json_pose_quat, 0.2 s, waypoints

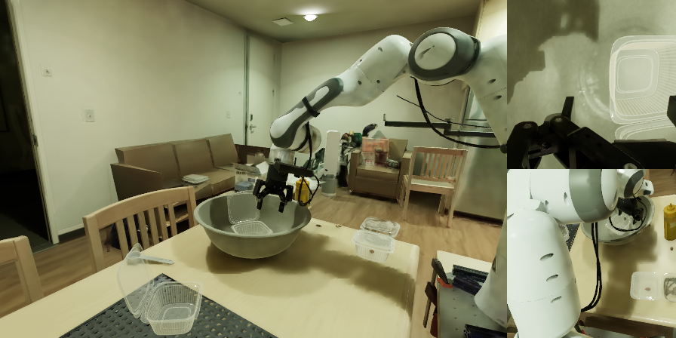R 651 -1 109, 4 28 -96, 52 81 26, 88. Camera 229 747 463, 54 -81 -23, -83 -56 2
{"arm": {"position": [0.651, -0.001, 0.109], "rotation": [0.021, -0.270, -0.952, -0.143], "gripper": 0.088}}

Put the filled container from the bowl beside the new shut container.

{"arm": {"position": [0.654, 0.000, 0.109], "rotation": [0.015, -0.266, -0.954, -0.137], "gripper": 0.087}}
